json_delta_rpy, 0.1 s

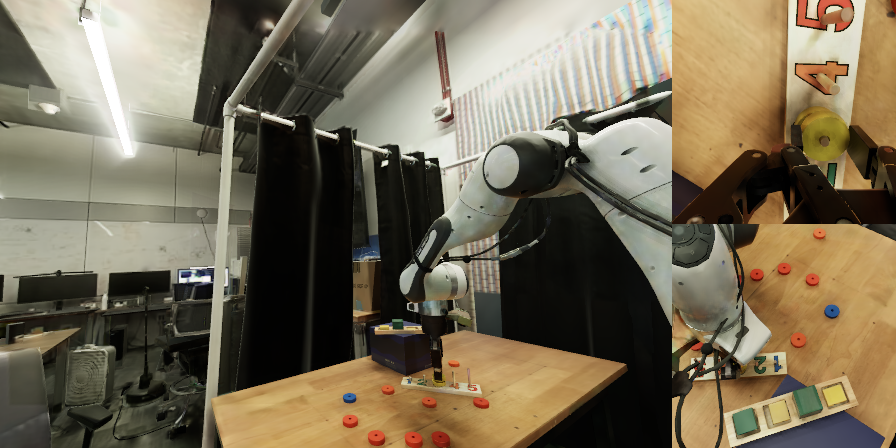R 593 -106 43, 0 0 -100, -70 72 0, 35. Camera -62 505 381, 90 -42 14, -41 -91 -5

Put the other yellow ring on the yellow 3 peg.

{"arm": {"position": {"x": -0.2, "y": -0.2, "z": -0.5}, "grip": 0.00}}
